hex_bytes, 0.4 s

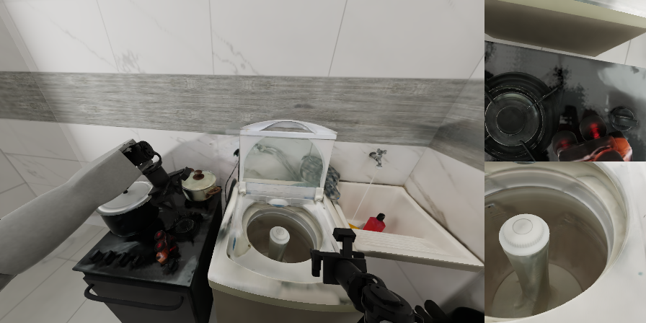R 269 467 290, 6 52 86, 100 -1 -6, 89. L -236 402 443, 38 92 3, 7 0 -100, 89. Base. Head 0 29. Camera 593, 1 47 88, 100 -2 0

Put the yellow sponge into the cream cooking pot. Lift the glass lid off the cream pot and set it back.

8008008008008008000378008008008008008000228F6837818800800
